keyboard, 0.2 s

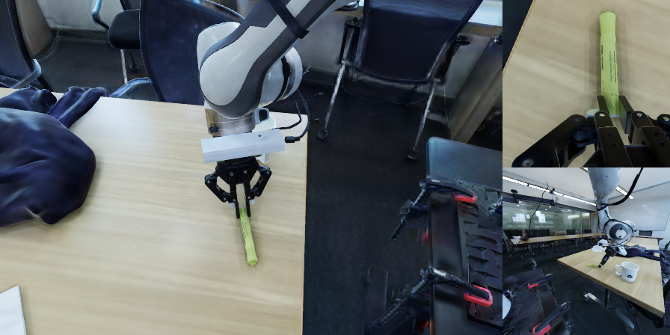R -14 543 360, 11 88 -47, -98 3 -19, 18. Camera 564, 0 75 66, 100 -1 0

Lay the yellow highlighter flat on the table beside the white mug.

> w1 x18
